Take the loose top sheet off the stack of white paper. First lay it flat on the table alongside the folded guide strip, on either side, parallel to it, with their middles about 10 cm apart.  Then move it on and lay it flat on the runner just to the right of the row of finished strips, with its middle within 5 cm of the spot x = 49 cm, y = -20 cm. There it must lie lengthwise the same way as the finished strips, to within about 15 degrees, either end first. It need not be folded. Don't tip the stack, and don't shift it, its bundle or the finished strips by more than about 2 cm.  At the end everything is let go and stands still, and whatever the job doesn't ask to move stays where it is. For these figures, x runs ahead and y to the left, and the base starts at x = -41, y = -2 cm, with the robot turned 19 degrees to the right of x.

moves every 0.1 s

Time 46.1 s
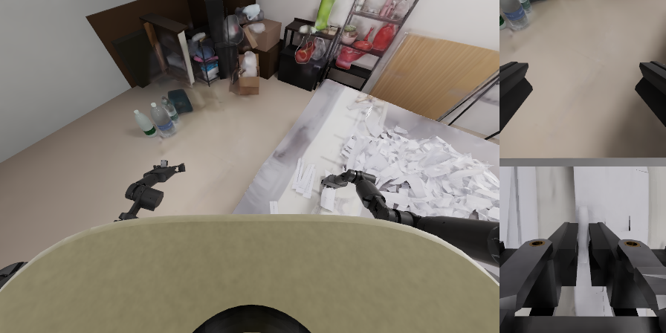C558 R621745368513594531593500463008e603623284 L399693374498567574600500502079e397637238 E500558

R493508505502500500492
R495508504
R497510502
R497509503501500499492
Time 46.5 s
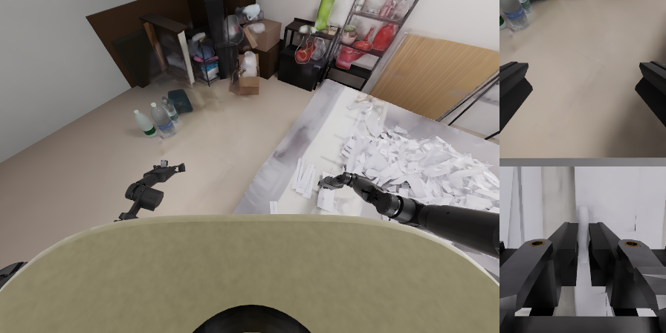C558 R619749369513594533593500462008e603617292 L399692374498567574600500502079e397637238 E500558

R497506505
R497509502
R497508501
R498508500501500500492
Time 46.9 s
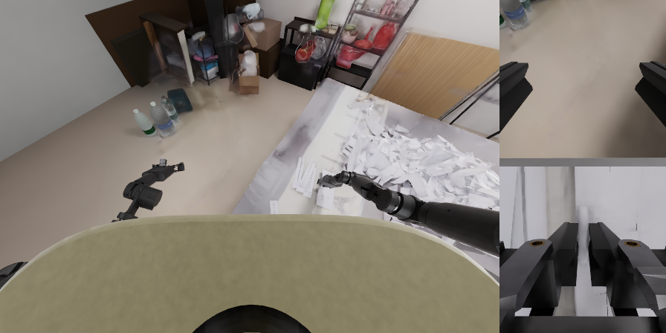C558 R616749371514593534592500461008e601617293 L397691376499567574600500501079e393638241 E500558

R498507500 L501498500
R498506502 L501497500
R498506501e498510496
R499505500e499505499
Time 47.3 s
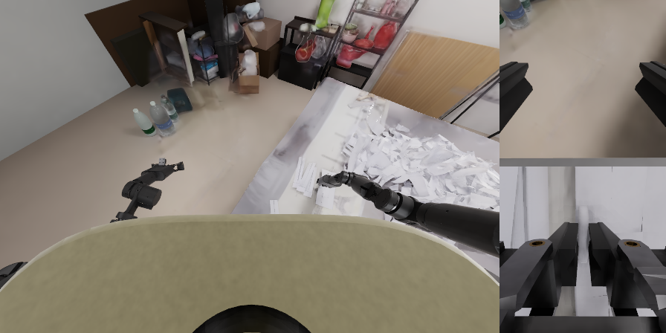C558 R615749372514593535592501462008e600617294 L397689376499567574600500501079e393638241 E500558

R499505500501501500492e500505499 L500498500
R499505501
R499505500
R498505500
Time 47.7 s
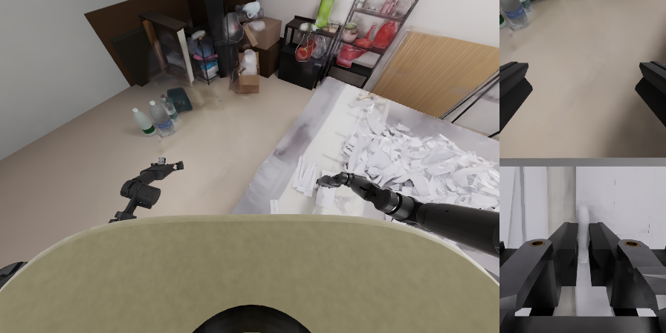C558 R617749367514592535592501460008e601617289 L400687373500567574600500500079e394637239 E500558

R499505500
R499504501
R499504500
R499504500
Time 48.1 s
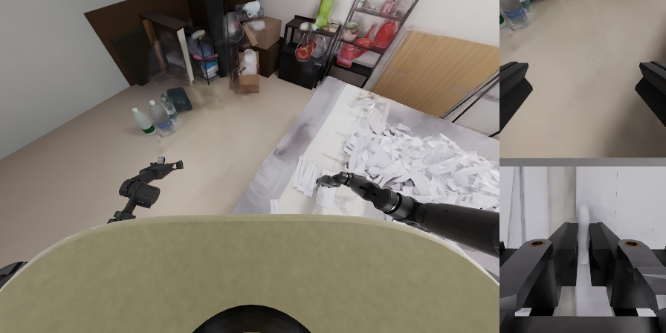C558 R616747374514592536592501462008e600615296 L398684376498567574600500502079e394636242 E500558

R499505500
R499505500
R499504500
hold
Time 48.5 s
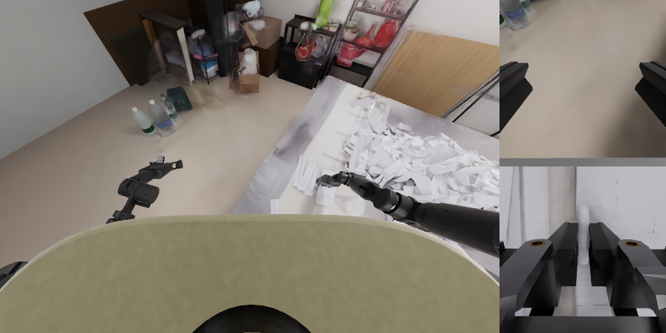C558 R615747375514592536593501462008e600614296 L398683376498567574600500502079e394635242 E500558

hold
hold
hold
hold
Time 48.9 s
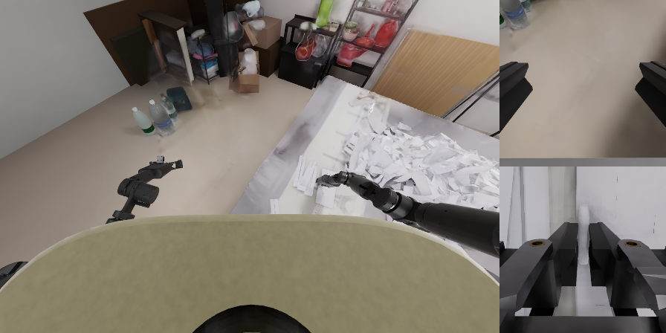C558 R615747375514592536592501462008e600614296 L398682376498567574600500502079e394635242 E500558

hold
R500500500500500499522
R500500500500500499522
R500501499500499500520
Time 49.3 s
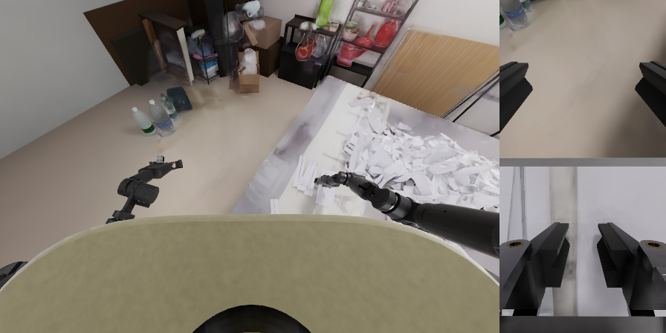C558 R615747375514592536592500462024e599614296 L398682376498567574600500502079e394635242 E500558

R501500500501500500505
R501500501
R498501499e500500501
hold
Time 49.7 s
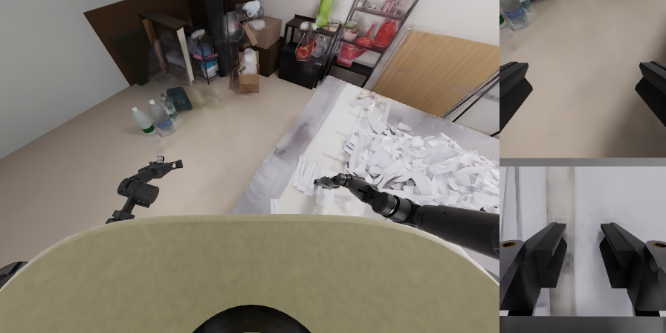C558 R614748373514593535592500462029e599617292 L398682376498567574600500502079e394635242 E500558

R512491498500501498500
R497477495501500499500
R481463486502498501500e472539435
R480454480503498501540e472529439
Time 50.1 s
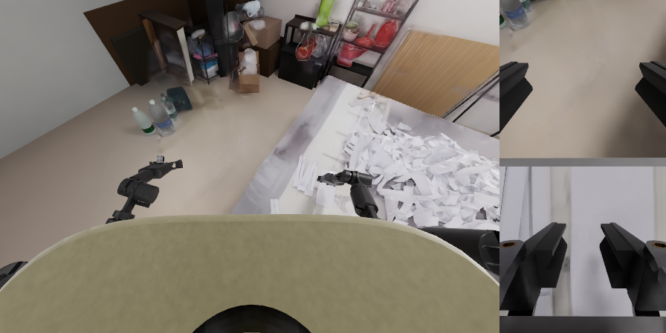C558 R618734372518591538592498461034e594628274 L398682376498567574600500502079e394635242 E500558

R485450478503499501540
R487450478503498500539
R487450478504498501519
R483472488503497502508
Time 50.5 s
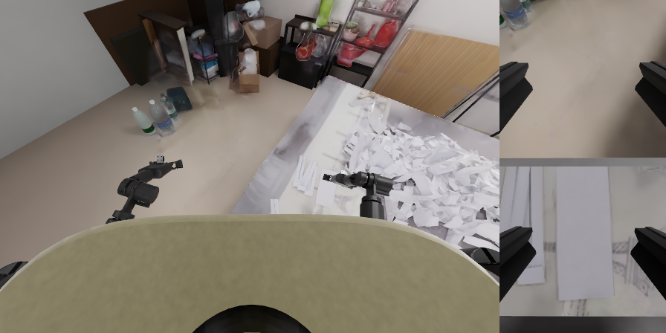C558 R621714362521588541591497460076e590634257 L398682376498567574600500502079e394635242 E500558

R479494499501497503500
R478500504501497503500
R479499505501497503500
R479499505501497503500
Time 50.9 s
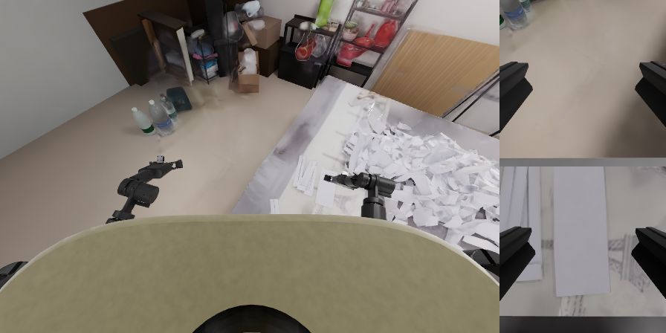C558 R620714361521589542592497461076e590634256 L398682376498567574600500502079e394635242 E500558

R479499505501497503500
R486500503
R492500502
R495500501
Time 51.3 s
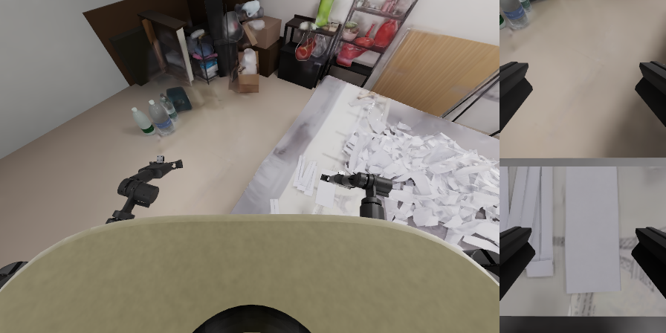C558 R617714362518589542592499462076e590634255 L398682376498567574600500502079e394635242 E500558

R497500500
R499500500
hold
hold
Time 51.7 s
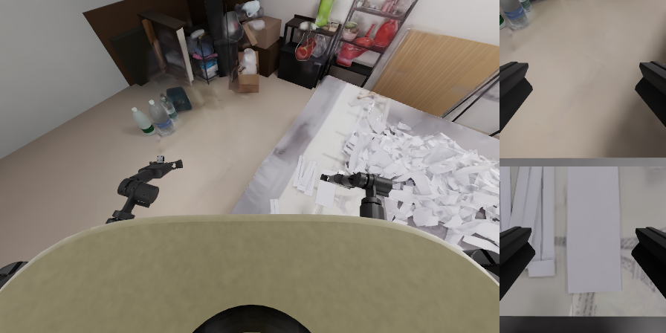C558 R616713362518589542593499462076e590634255 L398682376498567574600500502079e394635242 E500558

hold
hold
hold
hold
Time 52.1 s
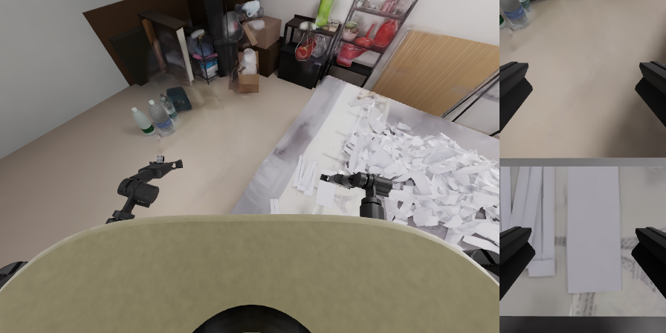C558 R616713362518589542593499462076e590634255 L398682376498567574600500502079e394635242 E500558

hold
hold
hold
hold
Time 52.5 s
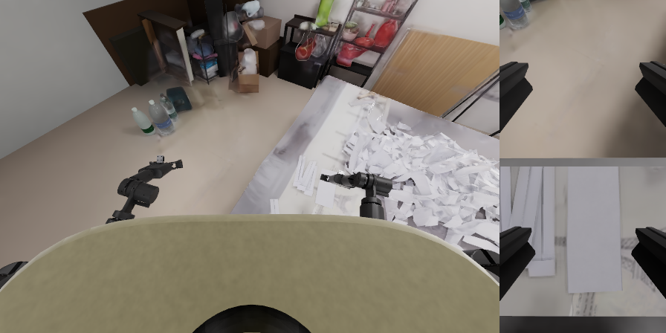C558 R616713362518589542593499462076e590634255 L398682376498567574600500502079e394635242 E500558

hold
hold
hold
hold
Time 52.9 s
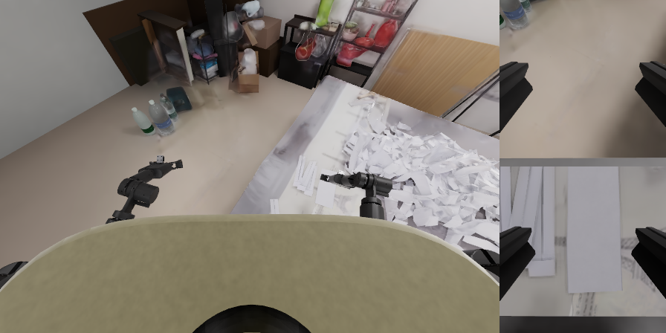C558 R616713362518589542593499462076e590634255 L398682376498567574600500502079e394635242 E500558

done
